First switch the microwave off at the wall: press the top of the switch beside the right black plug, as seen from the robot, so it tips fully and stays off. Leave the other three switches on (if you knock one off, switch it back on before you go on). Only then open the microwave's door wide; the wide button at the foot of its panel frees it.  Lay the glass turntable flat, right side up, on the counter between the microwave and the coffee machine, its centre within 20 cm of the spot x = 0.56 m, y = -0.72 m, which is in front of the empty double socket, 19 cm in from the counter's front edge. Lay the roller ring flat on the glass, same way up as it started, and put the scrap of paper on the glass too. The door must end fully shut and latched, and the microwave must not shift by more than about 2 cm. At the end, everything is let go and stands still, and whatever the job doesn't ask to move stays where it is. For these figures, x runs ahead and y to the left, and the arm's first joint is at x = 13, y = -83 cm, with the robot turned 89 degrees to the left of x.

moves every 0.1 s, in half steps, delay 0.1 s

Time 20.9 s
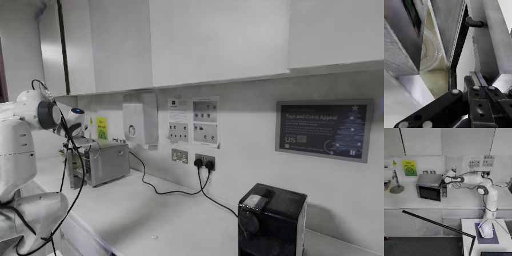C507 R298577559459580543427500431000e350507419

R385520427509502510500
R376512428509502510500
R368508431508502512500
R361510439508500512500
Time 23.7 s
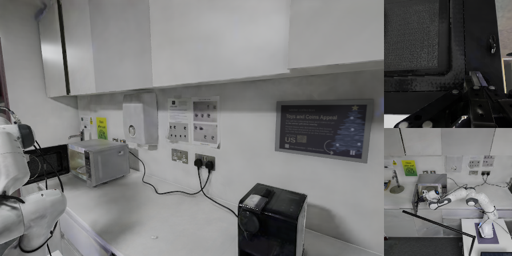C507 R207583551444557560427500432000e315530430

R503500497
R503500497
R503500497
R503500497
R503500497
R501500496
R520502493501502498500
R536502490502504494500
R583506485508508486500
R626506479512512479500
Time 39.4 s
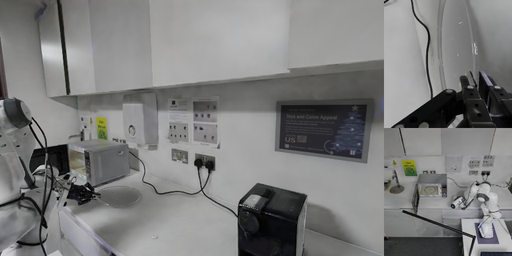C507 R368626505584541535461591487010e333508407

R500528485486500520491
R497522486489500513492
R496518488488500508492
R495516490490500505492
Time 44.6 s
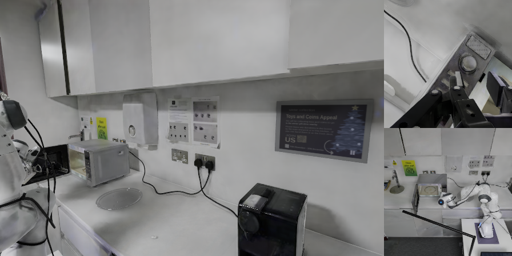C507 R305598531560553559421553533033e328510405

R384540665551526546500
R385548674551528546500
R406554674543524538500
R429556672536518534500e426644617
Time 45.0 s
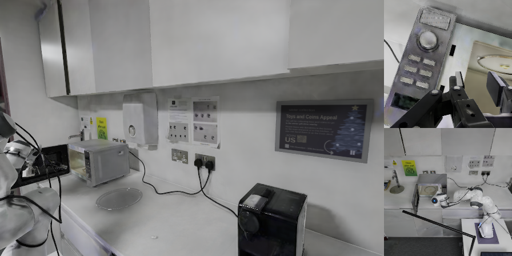C507 R289599554557552564419520556033e311525415

R458556668527512525500e458634623
R480554666522506521500
R488548639515504517500
R490546612509500514500
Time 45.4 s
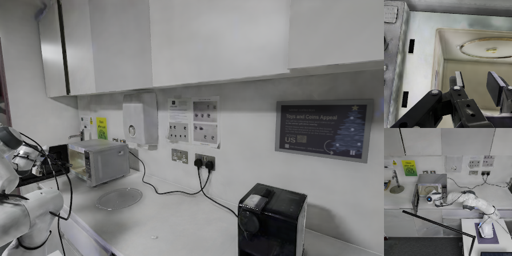C507 R288602574557549566422506562033e305539428

R481542570505498510500
R474538539502496507500
R471534519500494504500
R473534509499494504500
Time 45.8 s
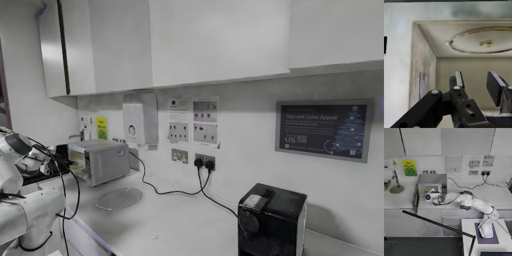C507 R289603584556548567423501564033e306547436

R479534505497496503500
R485534505496496505500
R489530506
R493522506
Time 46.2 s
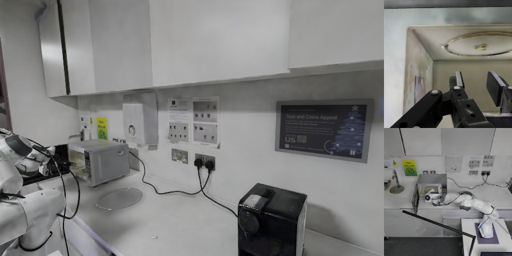C507 R286605584555549567423500563033e306549437

R497512507
R499502504
hold
R498496499
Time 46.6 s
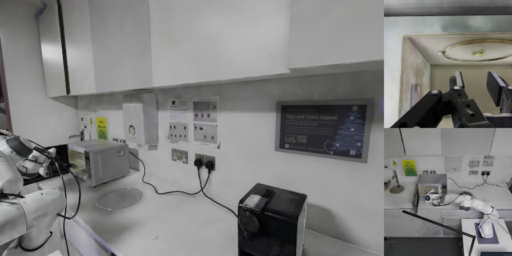C507 R286608585554550568422500563033e306550438

hold
hold
hold
hold
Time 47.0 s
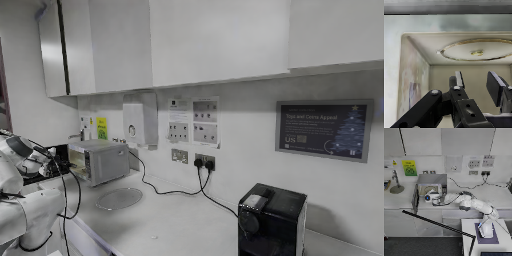C507 R286607585554550568422500562033e306550438

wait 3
R515504506500504500500
R526508515501506498500
R553520536501512498500
R574530553503516497500
R589538569504520495500
R592542577505522493500
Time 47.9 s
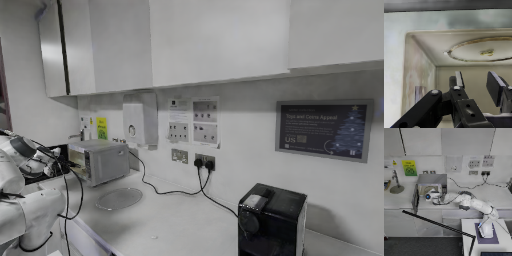C507 R293609589557551565425500566033e308553442

R577542571505518493500
R560540562505514493500
R542544551505510493500
R531548542505506493500
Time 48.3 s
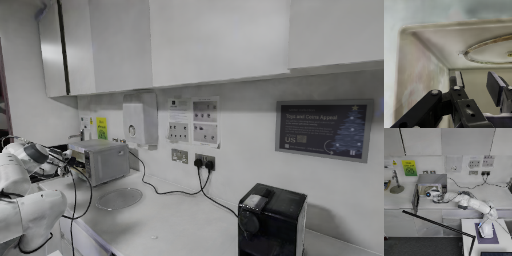C507 R308615599563550560431500572033e313562451

R516546530504504495500
R507544520
R498536510
R494532504
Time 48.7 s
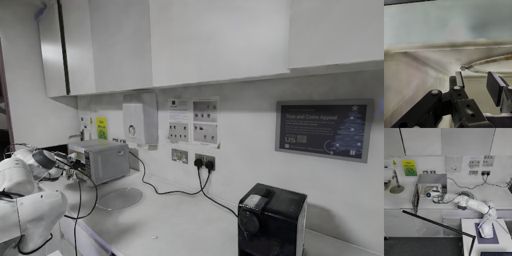C507 R312622604564549560432500573033e317571456

R493520502
R494512500
R496506499503502497468
R496506499503502497468
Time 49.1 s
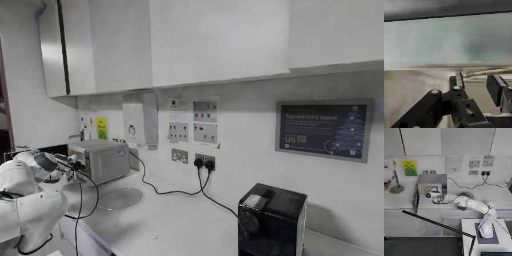C507 R311624604564548560432500573032e318573457

R497506497503502497470
R499506497503502497480
R501506498503502499489
R501506498503502499495
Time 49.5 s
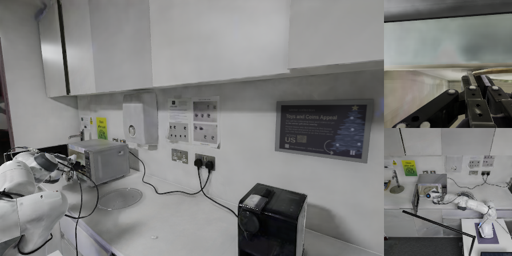C507 R311624604564548560432500573006e318574457

R501506498501502498495
R501506498501502498495
R500506500
R500506500
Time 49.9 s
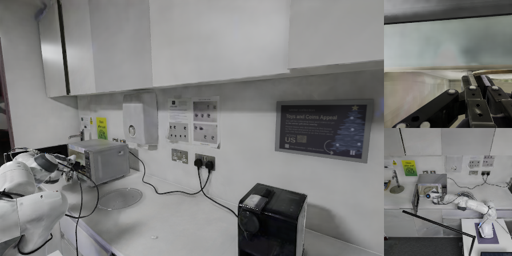C507 R311624604565547560432500574006e318575457

R500506500
R500506500
R498496499
R497484497
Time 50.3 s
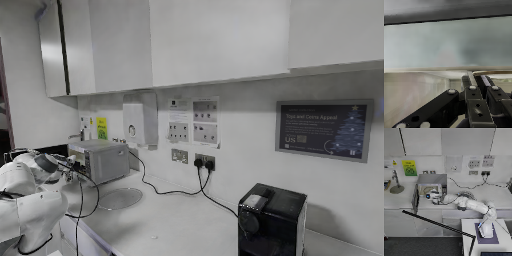C507 R311624604566546560433500574006e318575457

R491466494
R488446491
R487436490
R485428488
R490434487
R495444490
R500456489
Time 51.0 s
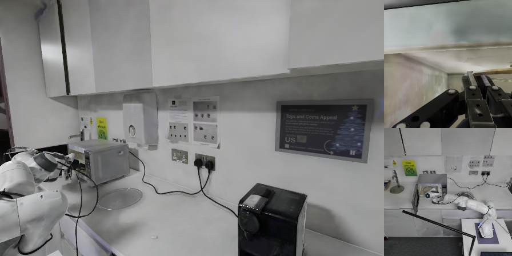C507 R309620604565546560433499574006e317574457

R502462490
R502464490
R502464490
R504468491
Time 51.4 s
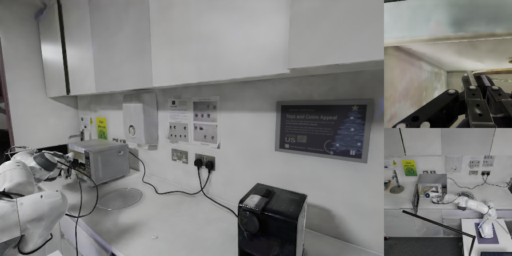C507 R308618604565546560433499574006e317573456

R504478491
R505490493
R504500495
R503506499
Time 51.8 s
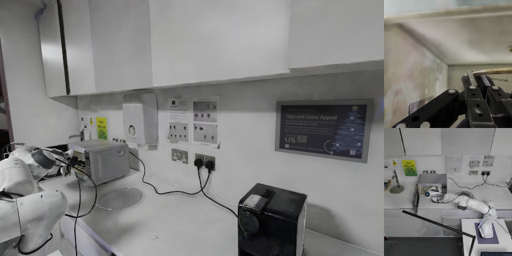C507 R309614602565547559433500574006e316570455

R501504503
R500502504
R498498506
R497498507
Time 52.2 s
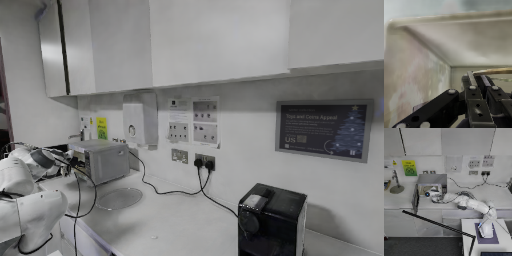C507 R309615602566547559433501574006e316569455

R498498506
R498498506
R498498506
R496500505
R485498490
R475498475
R449496437
R432496400
R415494370
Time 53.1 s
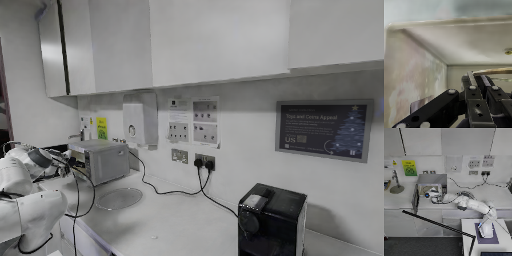C507 R304614599565546561431501573006e313567452

R413494350
R422496343499504504495
R435496342497506503495
R461498343497508503495e477398399
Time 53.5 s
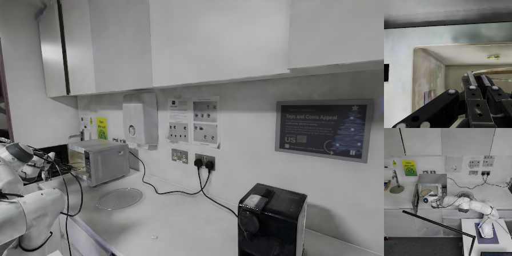C507 R287613582564545562430500572006e303557439

R481496346496508505495e491396402
R514496344494510504495
R540496337493510506495
R579494331493510506495
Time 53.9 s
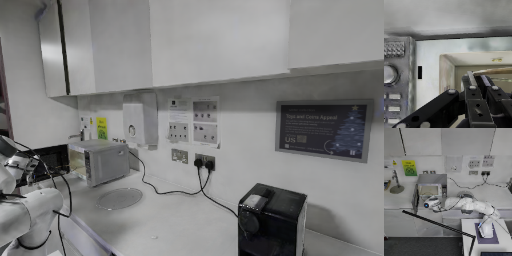C507 R281612562565544562431500573006e299546425

R607494325493510506495
R628496320493510508495
R637500320491508512495e635340418
R639504320490508513495e662346437
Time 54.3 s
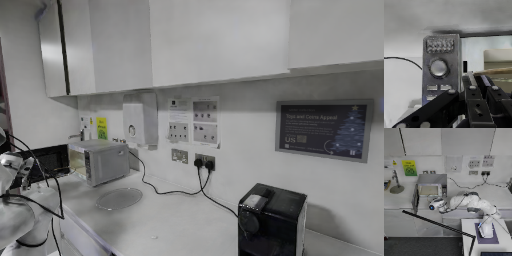C507 R293609542569543559435501576006e305529411

R641504321490508515495
R644504331490514515495
R646504340490516515495
R652508360492524516495
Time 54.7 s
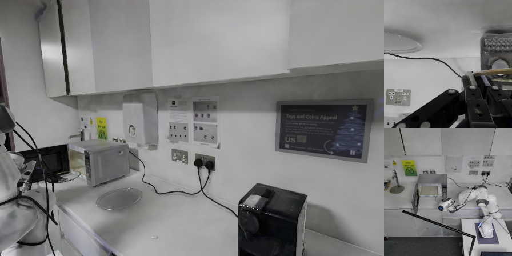C507 R314608520572544554439501579006e324512403

R658510377492528514495
R667514398494536515495
R671514414494540515495
R676516429497546514495
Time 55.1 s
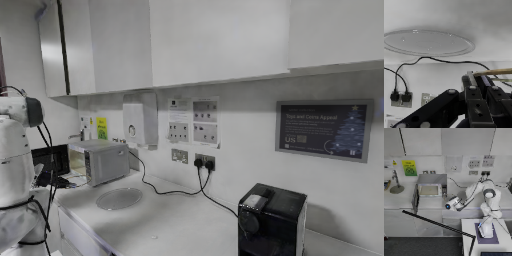C507 R338610504578547542451503587006e348504405

R680516440497548514495e640496510
R680514446497550512495e618502499
R676510451499550508495
R637504461502542505495
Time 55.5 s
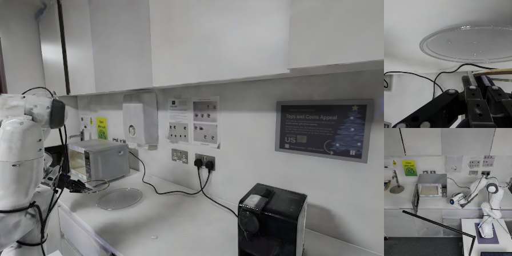C507 R364614495583551521472505596006e365503408

R600500470503532503495
R557494481506520502495
R530490490506512500495
R515488495504508500495
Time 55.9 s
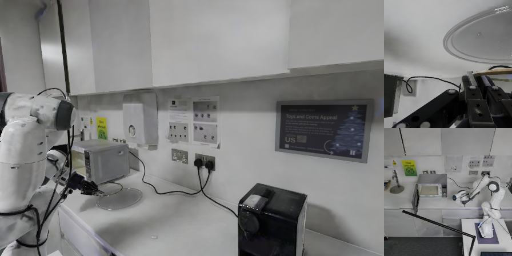C507 R379616491584553509486506599006e372503407

R511488498504506500495
R511488498504506500495
R511488498504506500495
R509488499504506500495
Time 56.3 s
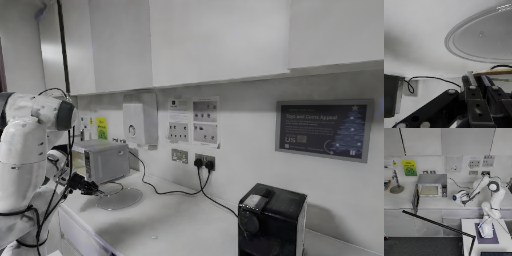C507 R380615490585553509487505599006e373503407

R506492500
R504494501
R501496503
R499496504
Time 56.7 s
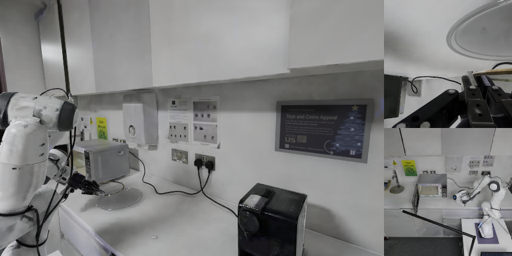C507 R381615490585553508489503599006e375503406

R499498504
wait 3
R512508503
R524518505498500495494
R548536508498498493494
R566554513497498490494
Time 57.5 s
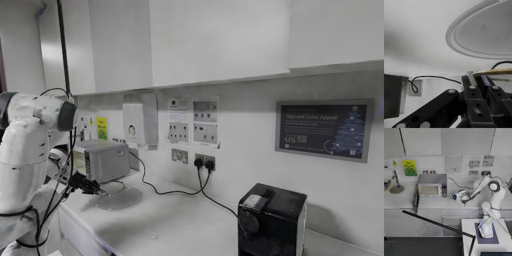C507 R382615490585552507489503599006e374503407

R572566513498498489494e388500523
R572566513496498488494
R556556511499498487494
R541546512498498489495
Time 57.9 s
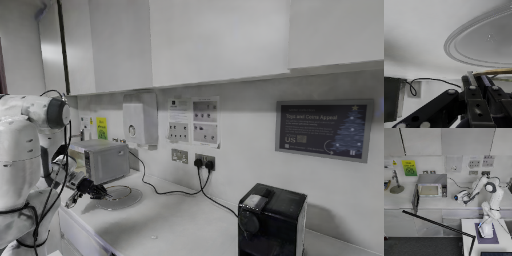C507 R391623492586551507490504599006e365503409

R525540508499498491495
R516538504
R511530500501502496517
R507522498501502498517
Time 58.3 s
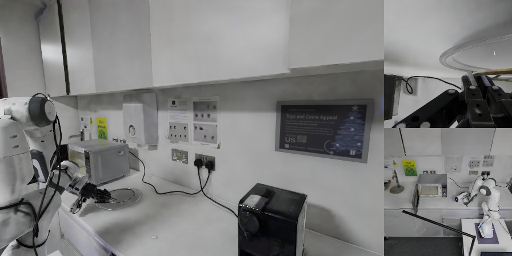C507 R395628493588547508488506599006e351505412

R504516500500502500515
R501512498501502503507
R501512498
R500510500
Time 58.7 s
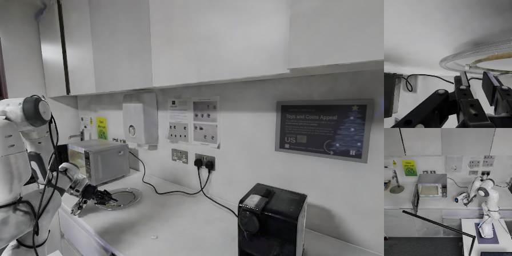C507 R395629493589545508488506599022e346506412

R501510498
R501506498
hold
hold
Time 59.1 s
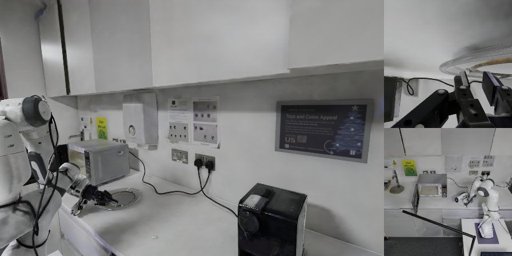C507 R395630493588547508489505599022e346506413

hold
R500484500
R500470500
R507452492499500502500
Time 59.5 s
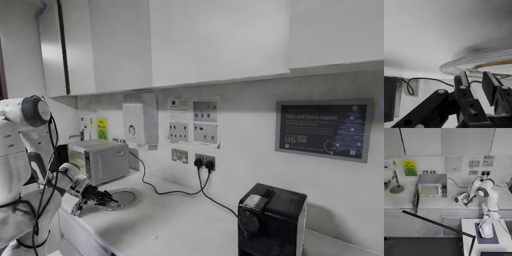C507 R396630493588547507489505599022e347506413

R512438485500500506500
R531448460498500521500
R547464435499502536500
R573484402499502553506
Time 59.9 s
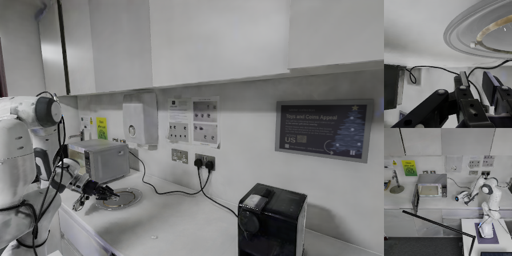C507 R400621491590542506491506599022e362504408

R584494385501502569506
R583492380507502582508
R585482376511502586500e744692134
R591472372517500588506e669726106
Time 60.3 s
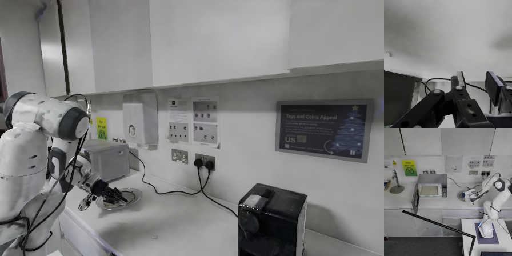C507 R416621475583556497496512599031e393508390

R596464370521500588500e594750105
R597458373527500586505e528760133
R593456384531498581500
R578458399534496573505
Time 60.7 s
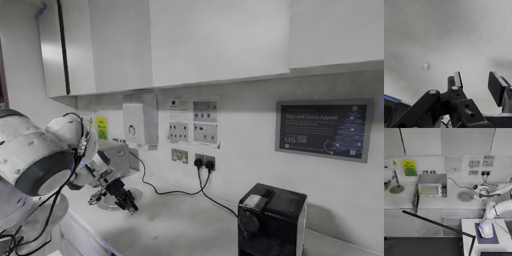C507 R435619453559580489501514599037e404525350

R570470409528494567500
R550486433517492550500
R533494453507492537500e492580454
R512502481502490522500e508540486
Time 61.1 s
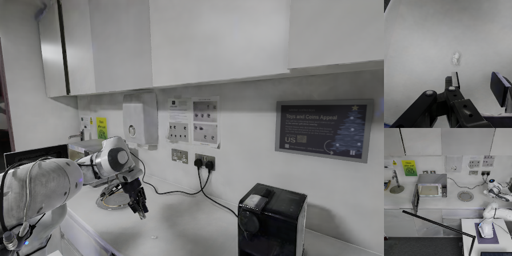C507 R448614438533594500501500600041e396549322

R500506494497492512500
R494508498495492507500
R494508498494492504500
R494508498494492504500
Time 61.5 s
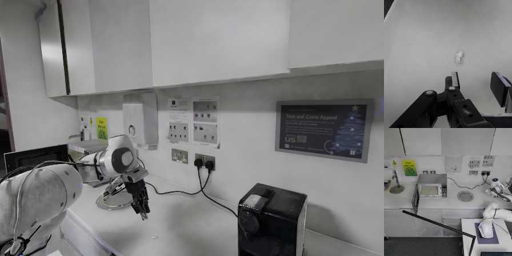C507 R449613437528596502501497600041e395553320

R494508498494492504500
R496508500496494505500
R497506501
hold
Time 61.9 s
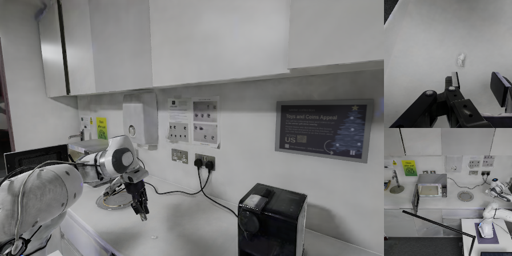C507 R448614436526596501498500600041e396553321

hold
hold
hold
hold
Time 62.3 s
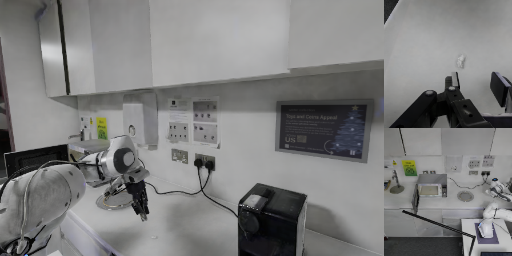C507 R449614437526597500497500600041e397553321

hold
hold
hold
hold
